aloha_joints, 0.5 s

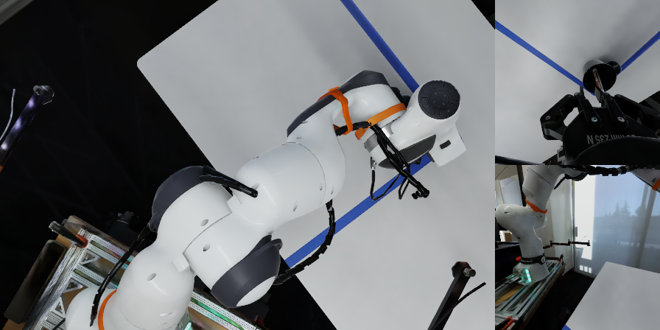R joints -1 34 -27 -100 8 135 48, 620 -305 158, 3 -17 -99, 97 24 -1, 33. Camera 264 -68 1533, 9 4 -100, 49 -87 1
[-0.012, 0.586, -0.464, -1.742, 0.140, 2.364, 0.829, 0.37]

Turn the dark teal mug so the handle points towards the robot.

[-0.104, 0.646, -0.406, -1.646, 0.267, 2.243, 0.812, 0.37]
